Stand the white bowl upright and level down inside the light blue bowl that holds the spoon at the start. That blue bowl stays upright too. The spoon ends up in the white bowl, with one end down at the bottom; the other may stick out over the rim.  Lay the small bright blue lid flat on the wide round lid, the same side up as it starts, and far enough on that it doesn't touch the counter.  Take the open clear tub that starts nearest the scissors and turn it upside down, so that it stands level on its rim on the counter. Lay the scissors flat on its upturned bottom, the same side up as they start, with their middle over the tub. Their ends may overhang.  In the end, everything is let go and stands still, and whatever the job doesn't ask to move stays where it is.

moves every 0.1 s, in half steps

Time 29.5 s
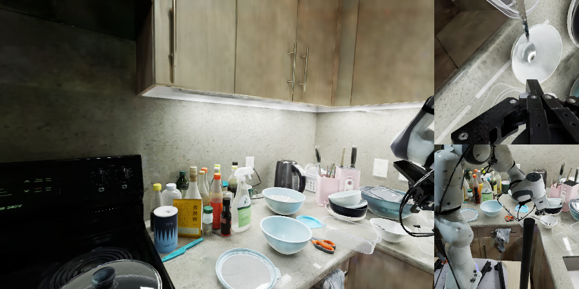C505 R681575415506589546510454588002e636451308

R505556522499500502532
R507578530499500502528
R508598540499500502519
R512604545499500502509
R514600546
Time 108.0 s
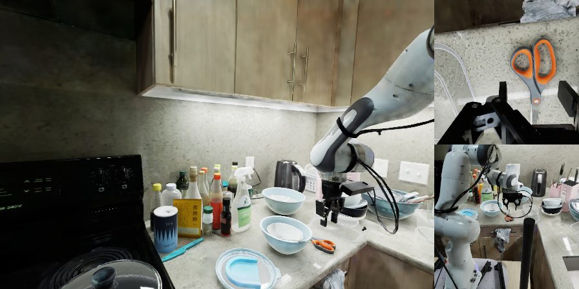C505 R615596427500600499411500455061e620464330

hold
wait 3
R502532501
R502558501
R502576504
R503570511
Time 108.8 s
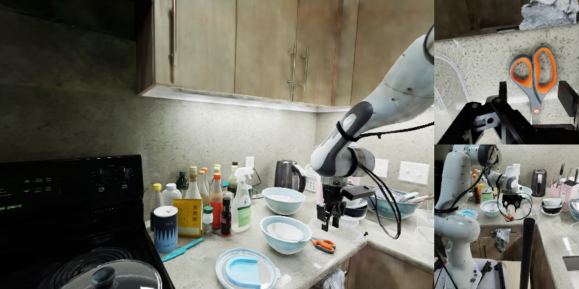C505 R615601425501600497410499455061e620465331

R501568517
R500560519
R499554521506500501500
R498548522506500501500
R500544523506500501500
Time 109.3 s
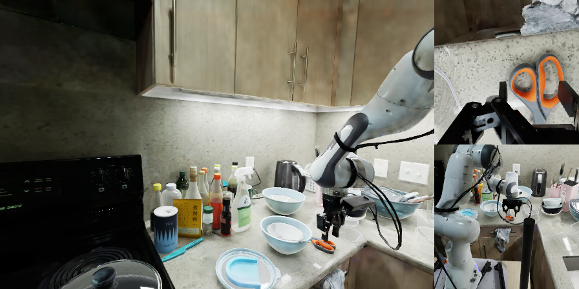C505 R615609424500600496410499456061e619468335

R500538523
R500536523
R499536525
R499536525
R499532525
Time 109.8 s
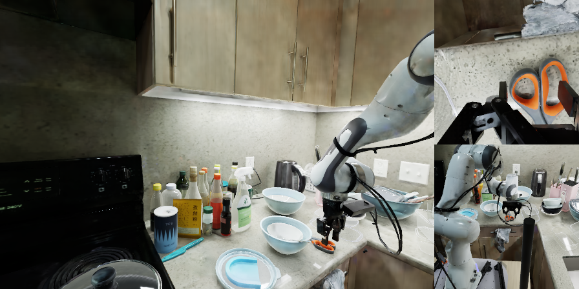C505 R616613424500600496410498456061e619470337

R499526525
R499522528
R499518528
R499516528
R499516528
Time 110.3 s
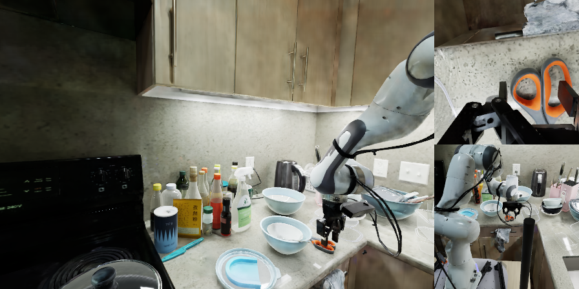C505 R616614425500600497410499456061e619471338

R498516522
R498514515
R499508509
hold
hold
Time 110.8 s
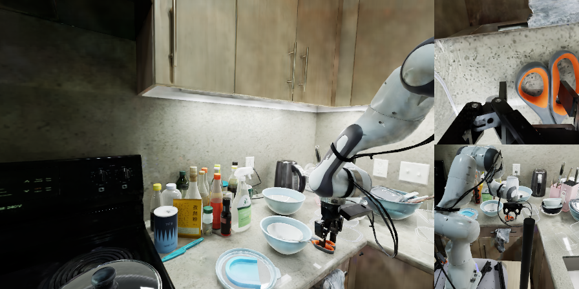C505 R615617428500600499410499456061e619474340

R501494498
R500496496
R500496496
R500496496
R500496496
R500496496
R500496496
R500496496
R500496496
R500496496
R500496496
R501496494
R500498493
R500500493
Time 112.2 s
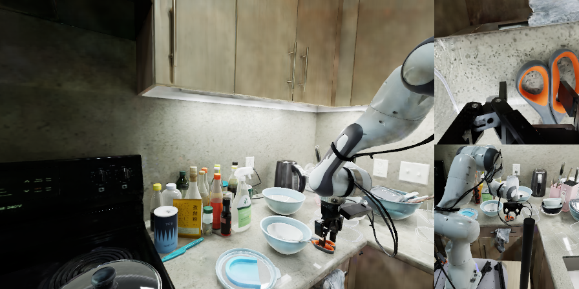C505 R615616428500600499410500456061e619473339

R500500496
hold
hold
hold
R500500500500500500460
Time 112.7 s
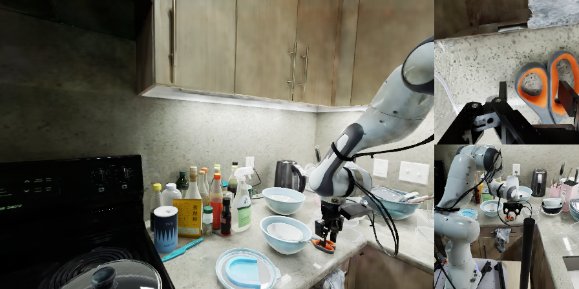C505 R615616427500600499410499456061e619473339

R500500500500500500460
R500500500500500500460
R500500500500500500460
R500500500500500500460
R500500500500500500460
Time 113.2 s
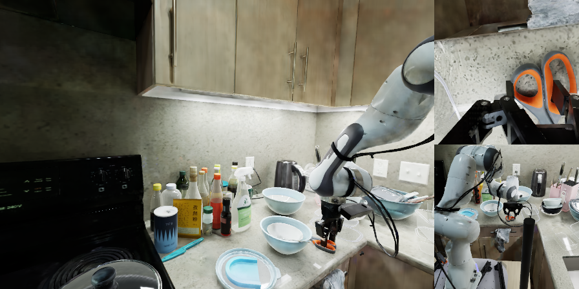C505 R615616427500600499410499456047e619473339

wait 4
R500496500
R500490500
R500480500
R500472500
R501474498
R500482496
R501490494
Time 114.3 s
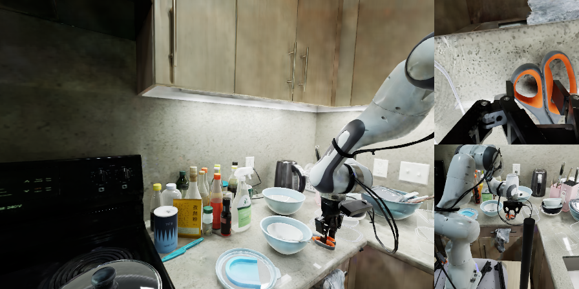C505 R615613428500600500410500455047e619472338

R501496494
R500498496
R502496497
R501496498
hold
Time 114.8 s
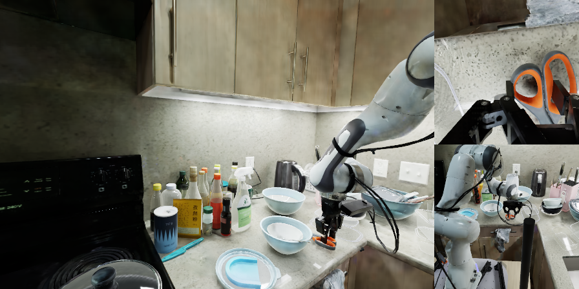C505 R615613427500600499410499455047e619471337

hold
hold
hold
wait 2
R508470498
R515440495
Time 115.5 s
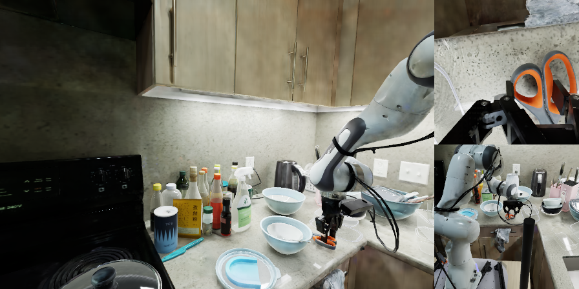C505 R615611427500600499410499456047e620470336

R523414493
R530398490
R549412500
R565430512501496498490
R558462512
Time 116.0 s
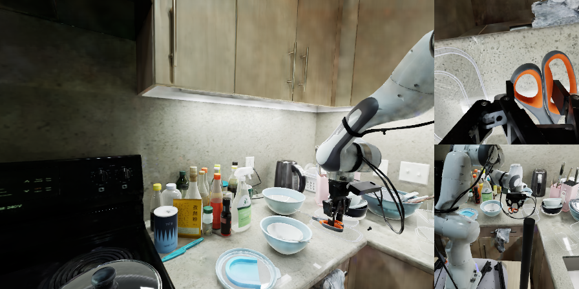C505 R623595428499600499410499456047e622463330

R564484525
R566498541498494499490
R558504543498494499490
R565508554499494497490
R570514562501494498490
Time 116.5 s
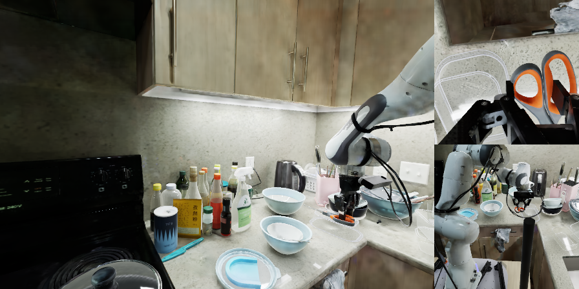C505 R634591432500600499412499453047e626464330

R560516558
R567518562498494499490
R566518564
R558518562
R547526562500496500490
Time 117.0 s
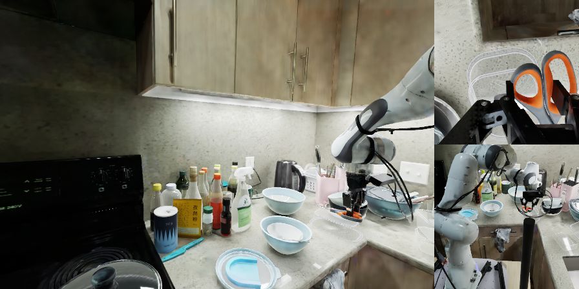C505 R646591439500600499413499451047e630468335

R534534559
R525538555
R519536549
R512536542
R509534536
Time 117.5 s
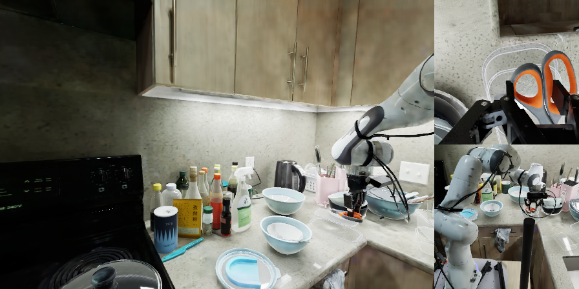C505 R651594445501600498413500450047e632474340

R505534531
R504534528
R503534525
R503532525
R504528524
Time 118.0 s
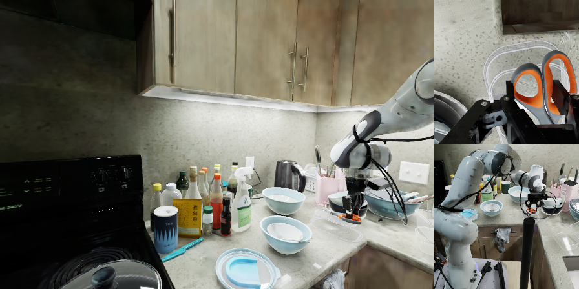C505 R651598447501600498413500450047e632477342

R504522521
R502518520
R503516518
R501516517
R501516517
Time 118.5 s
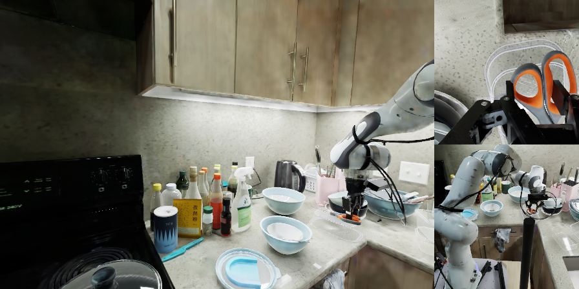C505 R651599448501600498413500450047e632478343

R502516515
R502512513
R500506507
R500500504
hold
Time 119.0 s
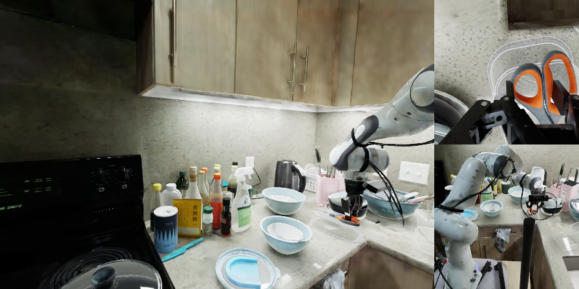C505 R652601450500600498413499450047e633480345

R498496499
R497498498
R498498496
R498498496
R498498496
hold
hold
hold
R500498496
R500498496
R500498496
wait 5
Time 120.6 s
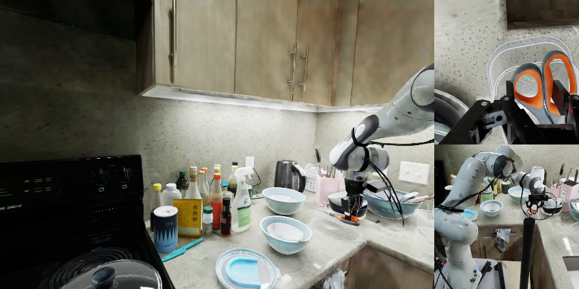C505 R651601449500600498413499450047e633480345

hold
hold
hold
hold
R501502503501500498514
R501502503501500498508
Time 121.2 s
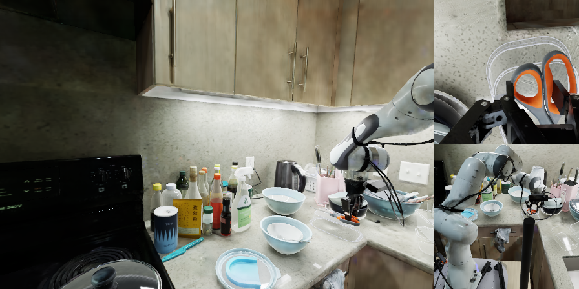C505 R651600449500600498413499450050e633480344

R501502503501500498508
hold
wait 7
R502484501
R502468501
R503444499
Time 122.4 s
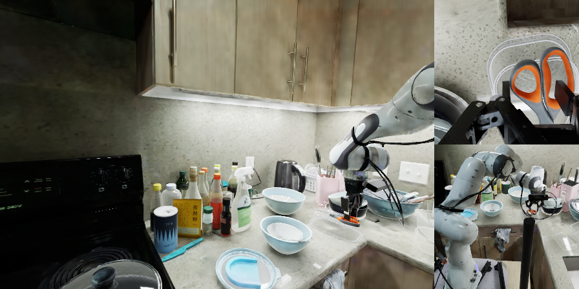C505 R651600450500600499414500450054e633479344

R502426497
R502400492
R501380487
R502368485494500501500
R504362486493502500500
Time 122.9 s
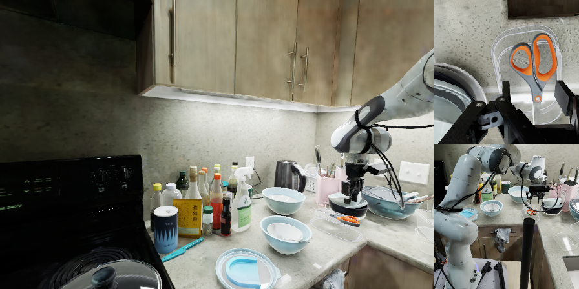C505 R651580451500600502414501449054e632472338

R507402488493502500500
R508444491494502499500
R509482494494502499500
R509500494494502499500
R509504494494502499500
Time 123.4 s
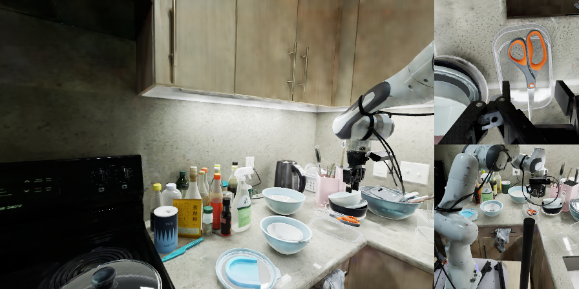C505 R651570450500600502414501449054e632468335

R509504494494502499500
R507502497494502499500
R505500503
R502500508
R499500509
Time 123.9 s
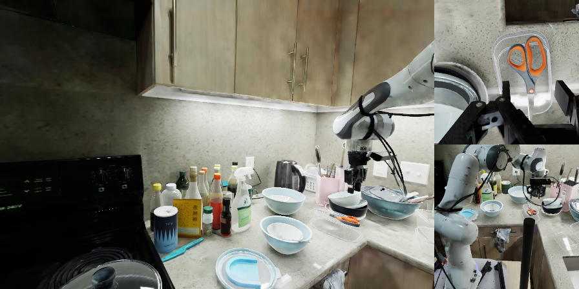C505 R652570449500600499414499449054e632469335

R499500506
hold
hold
hold
hold
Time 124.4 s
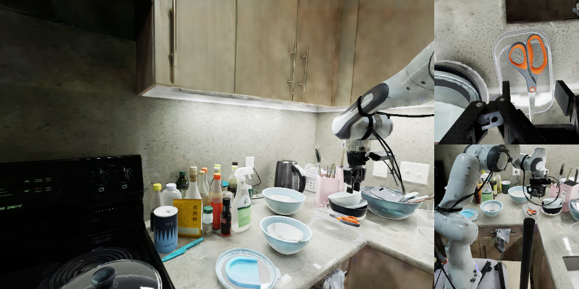C505 R651571450501600499414500450054e632469336

hold
hold
hold
hold
hold
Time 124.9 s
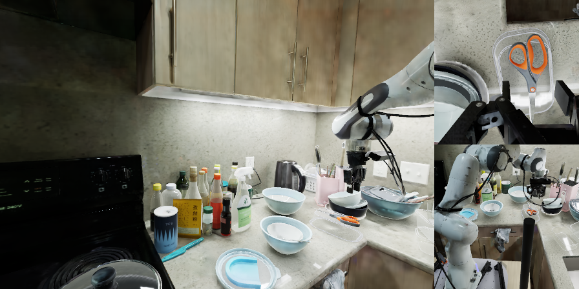C505 R651570450501600499414500450054e632469336

hold
hold
hold
hold
hold
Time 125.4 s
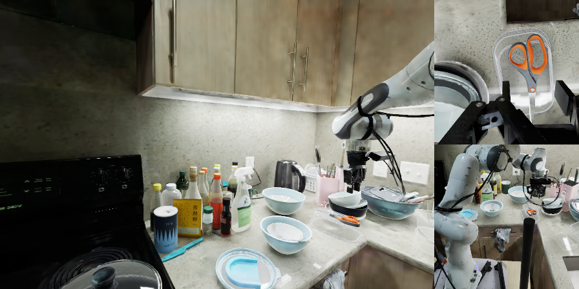C505 R651570450501600499414500450054e632469336

done
